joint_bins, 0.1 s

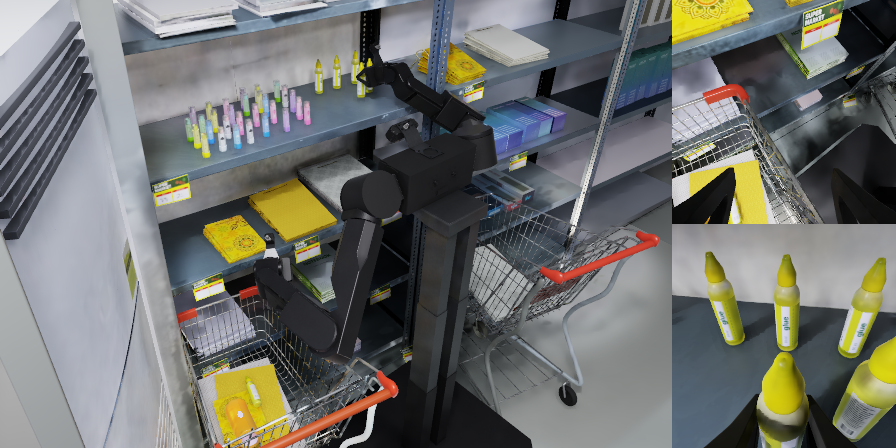R joints -70 46 44 -108 -52 -41 64, 561 -276 474, 94 6 -32, 6 -100 -2, 27. L joints -34 -43 27 113 57 -39 -48, 251 336 107, 55 -50 -67, -60 -79 10, 59. Camera -904 1084 1214, 63 -53 -56, -65 -76 0

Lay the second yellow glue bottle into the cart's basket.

138 135 119 109 119 127 122 0 134 130 125 130 130 118 137 154
